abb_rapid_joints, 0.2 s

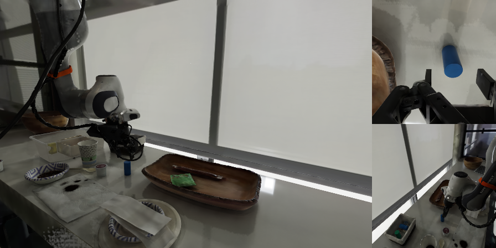R joints 18 15 -5 -143 -2 174 3, 515 124 93, 24 5 -97, -20 98 0, 62. Camera 1 -468 407, 85 49 -21, 50 -86 3
MoveAbsJ [18.4,15.2,-5.0,-143.3,-1.8,173.5,3.3], vmax, fine, tool0;
g_MoveTo 62.0;

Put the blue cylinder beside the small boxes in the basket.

MoveAbsJ [17.2,20.2,-3.5,-140.9,-0.6,175.9,3.1], vmax, fine, tool0;
g_MoveTo 62.1;
